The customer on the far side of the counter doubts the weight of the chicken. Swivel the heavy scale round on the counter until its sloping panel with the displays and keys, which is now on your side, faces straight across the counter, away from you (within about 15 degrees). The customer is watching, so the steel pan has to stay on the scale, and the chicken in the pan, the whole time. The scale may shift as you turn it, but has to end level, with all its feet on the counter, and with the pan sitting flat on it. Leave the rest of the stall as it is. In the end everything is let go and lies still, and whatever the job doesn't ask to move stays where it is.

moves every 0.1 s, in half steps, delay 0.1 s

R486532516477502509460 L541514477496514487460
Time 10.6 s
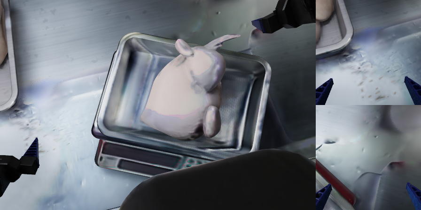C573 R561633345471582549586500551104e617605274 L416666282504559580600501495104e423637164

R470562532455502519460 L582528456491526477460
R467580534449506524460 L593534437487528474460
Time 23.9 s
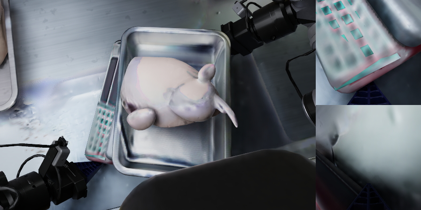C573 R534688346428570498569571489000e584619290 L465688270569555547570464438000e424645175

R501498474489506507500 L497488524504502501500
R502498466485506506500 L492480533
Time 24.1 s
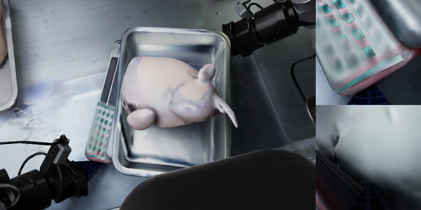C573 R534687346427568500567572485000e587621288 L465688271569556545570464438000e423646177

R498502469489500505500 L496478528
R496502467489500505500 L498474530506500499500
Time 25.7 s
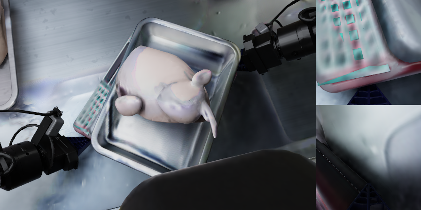C573 R544687335422563498559571462000e600625279 L457687287566560545571470436000e417647192

R498496455494488501500 L505476539508502499500
R498496455496490503500 L507476539508502497500
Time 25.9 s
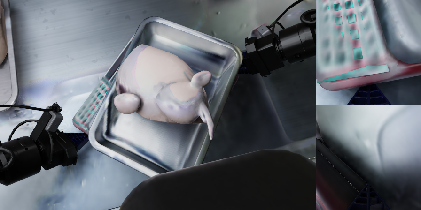C573 R546688332423564496560570462000e601625278 L456687289565561545571472436000e416647195

R498494455496490503500 L509476541508502497500
R496494455496490503500 L509476541506502497500
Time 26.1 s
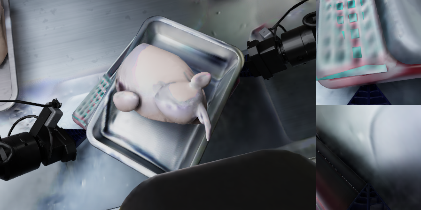C573 R547688330423564495561570462000e603626276 L456687292565561545571472435000e416647198

R495492457496492503500 L511476542506504497500
R493492457496492503500 L511474542508504497500
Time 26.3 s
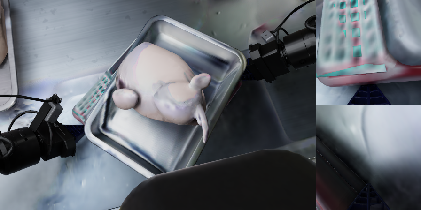C573 R549688327424565494561569462000e606626274 L455688295565562545571473435000e415647201

R491492457496494503500 L513474542508504497500
R491492459497494506500 L515474542506502497500
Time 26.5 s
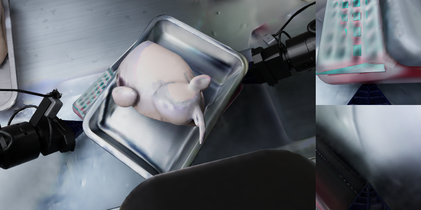C573 R550688325424565494562569462000e608626271 L454687297565562545571474434000e415646204

R491490459497494506500 L517474542506504497500
R489488458495496505500 L517474540508504497500
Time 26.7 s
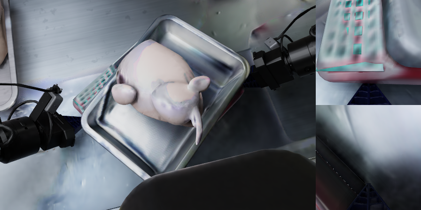C573 R551688322424565494562569462000e610626269 L454688300564563544571475434000e415646207

R487488458496496503500 L519474541508504497500
R487488458498496504500 L521474541507504495500
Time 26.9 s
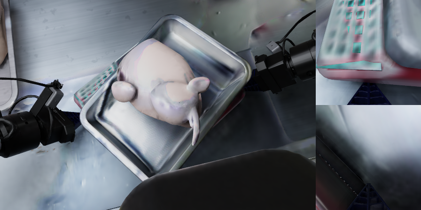C573 R552688319425566494562568461000e613626266 L454687303564563544571476433000e415646209

R489488458497496506500 L525474543507504495500
R487488458497496506500 L527474542507504495500
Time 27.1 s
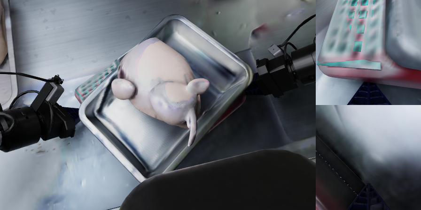C573 R553688316425566494563567461000e615626263 L453688306563564544570476433000e415645213

R487486460497498506500 L527474542507504495500
R485486460497498506500 L527474542507504495500
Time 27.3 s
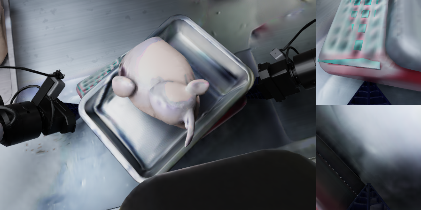C573 R554689314426567495563567460000e617625261 L454688309563564544570477433000e415645216

R483486460495498505500 L529474540507504495500
R481486459495498505500 L531474540507504495500
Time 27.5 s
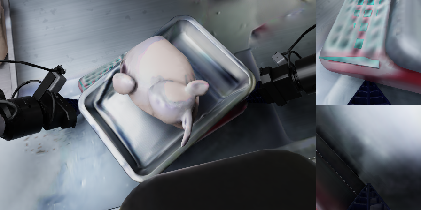C573 R554689311426567495563566459000e619625258 L454687312563564544570477432000e415644219

R481486471497498506500 L529472528507504493500
R479486473499496506500 L531472526507504493500
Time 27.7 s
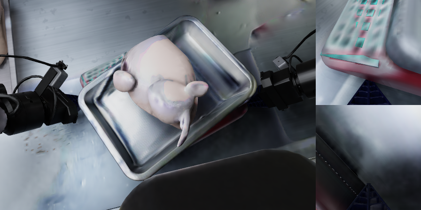C573 R554689309426567495563566458000e620624256 L454687314563564544570478432000e416644221

R479486471499498506500 L533474528507502493500
R480486469497498506500 L533474528507504493500
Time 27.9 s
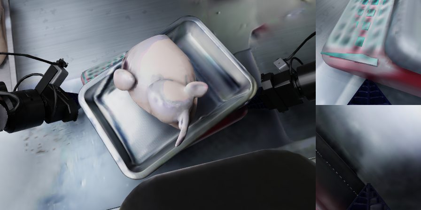C573 R554689307426567496563566458000e621624254 L454687316562564544570479432000e416644222

R479484471497496506500 L535474527505504493500
R479484473497496506500 L535474525505504493500
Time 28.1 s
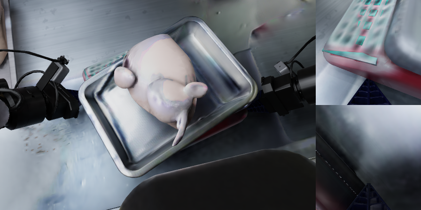C573 R554688305427568495563565457000e622623252 L455687318562564544570479432000e416644224

R479486475497498508500 L535474523505504493500
R478486479499498508500 L536476521505504493500
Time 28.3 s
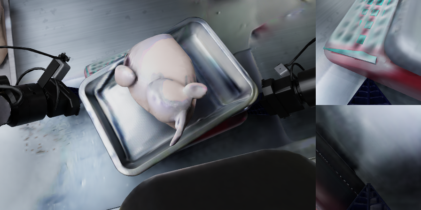C573 R554688304427568496563565457000e623623251 L455687319562565544570479432000e417643225

R478486479499496506500 L536476521505504493500
R478486479497496506500 L534476518505504493500
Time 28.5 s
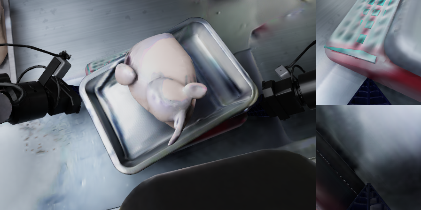C573 R554688303427568496562565457000e623623250 L455687320562565544571479432000e417643226

R478486479497496506500 L534474516505504493500
R478486479499498508500 L534474516505504493500
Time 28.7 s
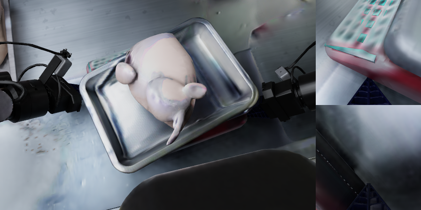C573 R554688302427568495563565456000e624622249 L456687321562565545571479432000e417643227

R478486479499498508500 L534474516505504493500
R478486479497496506500 L540472521505504491500e512500518
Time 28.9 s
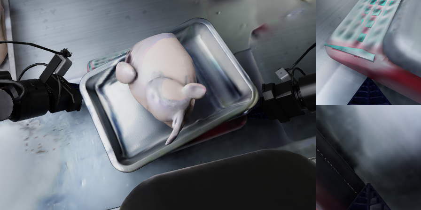C573 R554688301426568497562565456000e624622249 L456687321562565544571479432000e418643228

R478486479497496506500 L538474521505504491500
R478486481497496506500 L536474517505504493500
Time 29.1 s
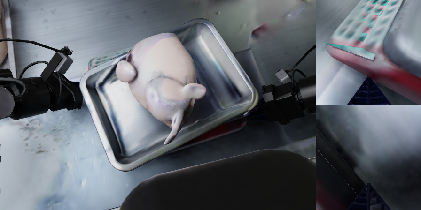C573 R554688300427568496562565456000e624622248 L456687323562564545571479433000e418643229

R480486481497496508500 L536474515505504493500
R480486481499496508500 L542472519505504493500e510500515
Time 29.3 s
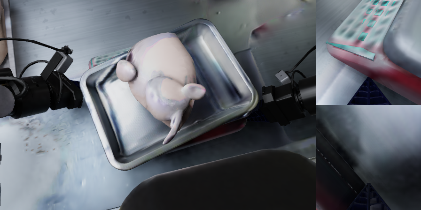C573 R554688299427568496562565456000e625622247 L456687323562565545571479433000e418643229

R478486479497498506500 L538474519505504493500
R478486481497498506500 L536474515505504493500
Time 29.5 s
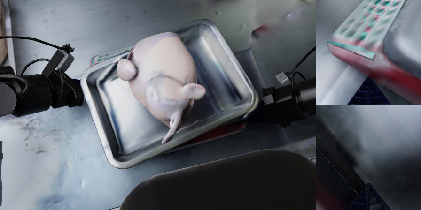C573 R554688298426568495562564455000e625622247 L457687325562565545571479433000e419643230

R480486485499496506500 L535474510505504491500
R479486489499496506500 L533476508505504493500
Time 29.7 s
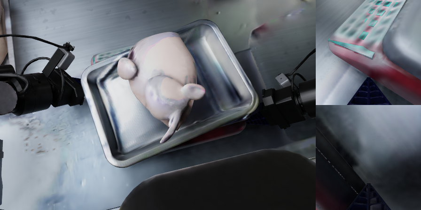C573 R554688297427568495562564455000e625621246 L457686325561564546571479433000e419642230

R481486492499496506500 L533476506503506492500
R481486492499496506500 L533476506503506492500
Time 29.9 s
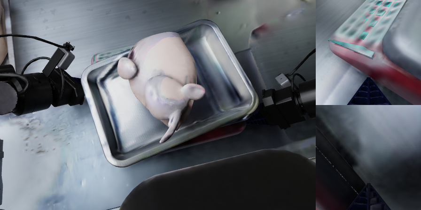C573 R554688297427568495562564455000e625621246 L457686325562565545571479433000e419642231

R483486492499496506500 L531476506505504493500
R500500500500500500500 L500500500500500500500
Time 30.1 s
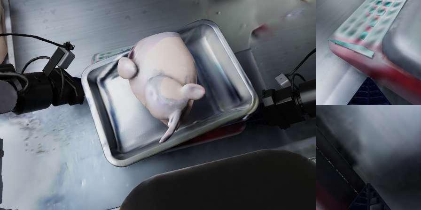C573 R554688297427568495562564456000e625621246 L457686325562565545571479433000e419642231

hold
L500498500
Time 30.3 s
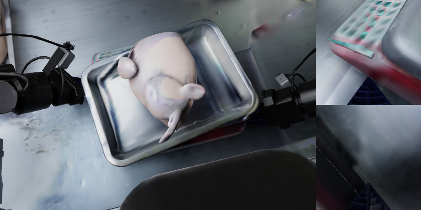C573 R554688297427568495562564456000e625621246 L457686326562565545571479433000e419642231

hold
hold
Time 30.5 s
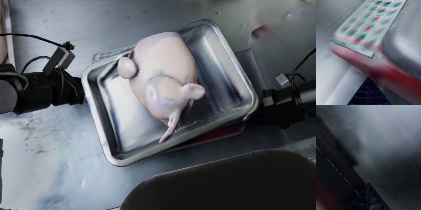C573 R554688297427568495562564456000e625621246 L457686326562565545571479433000e419642231

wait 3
R529486508498504502540 L483486494489498489540
R561472516493508505540 L463472487477496477540
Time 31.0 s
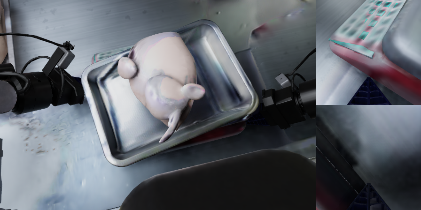C573 R555687297426567495561565455009e626620246 L456686324564564543570474433009e418640232

R595456526496510499540 L423448484480494483540
R615446533499510496540 L394436477486494496540
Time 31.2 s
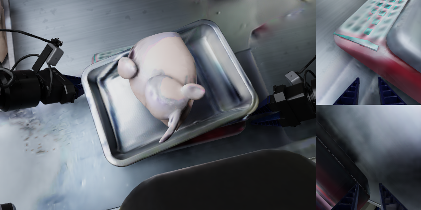C573 R564682300425566496559564451043e627617246 L450680323568562538568464437042e415637234

R621436535501510492540 L376434472492492503540
R621434533501510492540 L379436469492492503540
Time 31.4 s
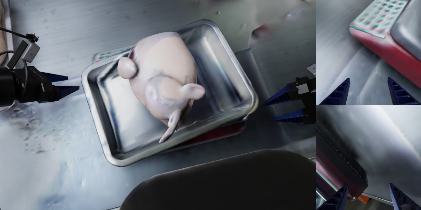C573 R576675303426567498559563450074e629612247 L438673320567564538570462439072e410631234

R572460519501506494528 L428464481496496503532
R525490507500504498514 L476488497500498502518
